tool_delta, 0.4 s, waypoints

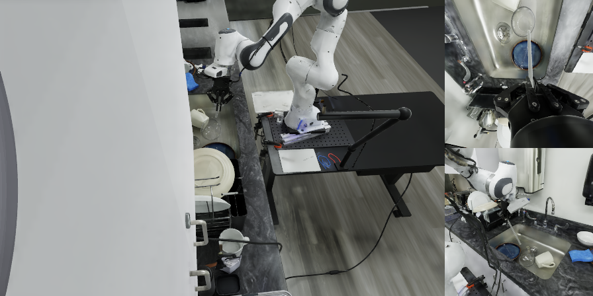R -18 873 954, -12 95 -29, 99 12 -1, 10. Camera 1069, 0 78 63, 100 0 0

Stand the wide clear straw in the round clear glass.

R531485517495508494490
